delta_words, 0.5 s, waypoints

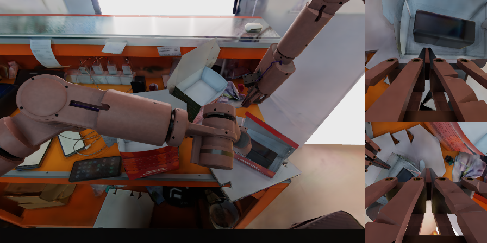R 201 357 423, -10 95 29, 0 -30 96, 0. L 189 489 332, 39 86 34, 80 -12 -59, 0. Base. Head 0 46. Camera 575, 0 72 69, 100 0 0

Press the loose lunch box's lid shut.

R right 70 up 4 near 23 tipnear 5 cw 19 tipleft 10 L right 0 tipaway 0 B500500500 E500499
